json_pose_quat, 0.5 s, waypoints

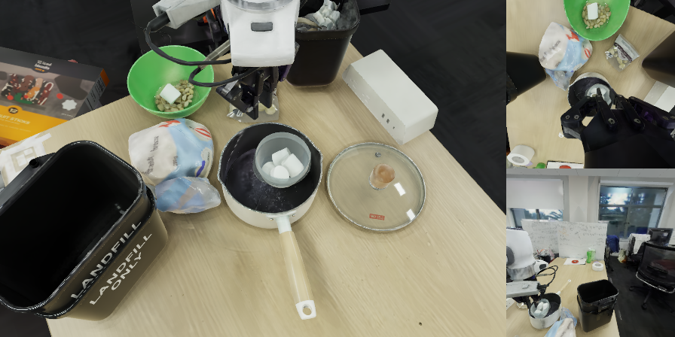R 515 -121 151, 2 0 -100, -50 86 -1, 27. Camera 848 -225 632, -43 12 -89, 27 96 0
{"arm": {"position": [0.515, -0.121, 0.151], "rotation": [0.010, -0.261, 0.965, -0.004], "gripper": 0.027}}

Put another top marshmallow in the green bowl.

{"arm": {"position": [0.573, -0.084, 0.137], "rotation": [0.000, -0.239, 0.971, -0.002]}}
